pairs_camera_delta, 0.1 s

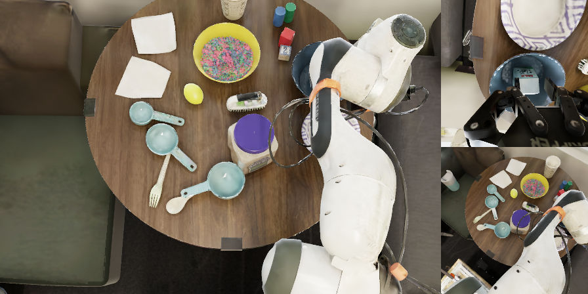R 288 -166 1217, -14 12 98, -97 19 -16, 48. Camera 1219, 0 -30 -95

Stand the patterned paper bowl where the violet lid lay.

position x=+32 y=+29 z=-12 rotation rx=-6.2 ry=-4.8 rz=-4.4 grip=-8
